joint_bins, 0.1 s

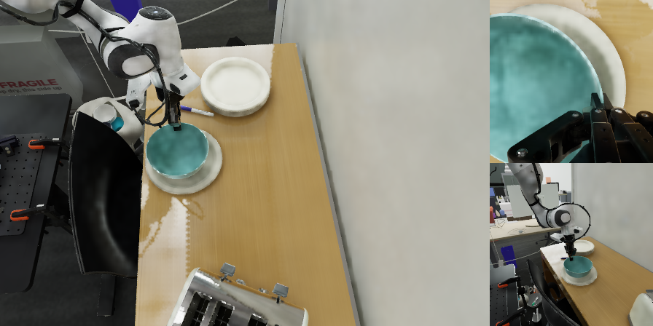R joints 27 33 -11 -120 -11 147 24, 540 128 70, -2 -21 -98, -4 98 -21, 4. Camera 692 -448 930, 4 46 -89, 100 -7 1

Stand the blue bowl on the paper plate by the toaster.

128 129 128 128 128 129 128 0
